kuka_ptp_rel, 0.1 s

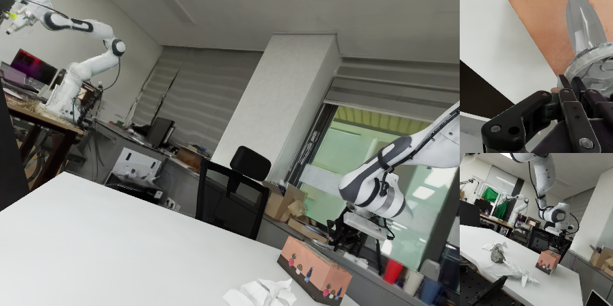R joints -15 39 -7 -96 9 159 -1, 727 -294 179, 37 -18 -91, 45 89 0, 10. Camera 43 465 261, 95 -31 7, -30 -85 44

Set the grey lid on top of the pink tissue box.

PTP_REL {A1 -0.01, A2 -0.03, A3 0.01, A4 -0.16, A5 0.01, A6 0.06, A7 -0.01}
GRIP(0.0)
